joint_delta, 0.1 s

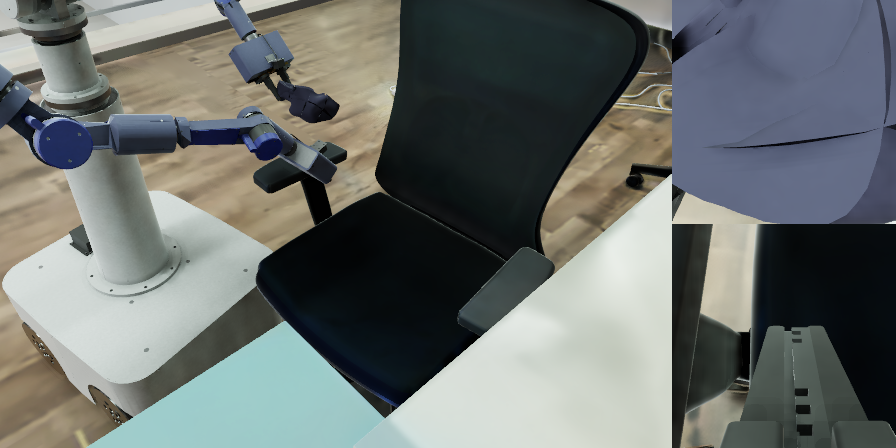R joints -17 116 16 -42 35 34 -21, 272 293 654, 10 65 -75, 99 -14 1, 0. L joints 63 23 11 -121 76 81 -123, 43 423 741, 70 -5 -71, -7 -100 0, 42. Camera 906 -510 1353, -46 62 -64, 80 60 0

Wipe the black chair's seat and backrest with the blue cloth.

R498503502509502494496500 L497501499503498498503488
